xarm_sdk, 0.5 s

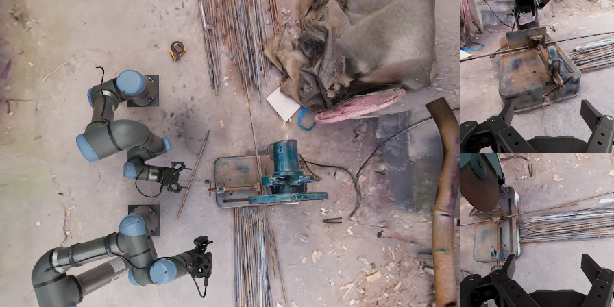R 374 -395 545, 45 -2 -89, -3 -100 1, 87. L 245 -117 193, 87 -16 -47, -17 -98 1, 88. Camera 502 -28 2009, -3 2 -100, 100 -1 -3
right.set_servo_cartesian([373.9, -394.6, 544.8, 179.5, -26.8, -1.6])
right.set_gripper_position(848)
left.set_servo_cartesian([244.7, -117.5, 193.4, 178.7, -61.8, -8.8])
left.set_gripper_position(850)

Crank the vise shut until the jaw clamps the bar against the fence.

finish()
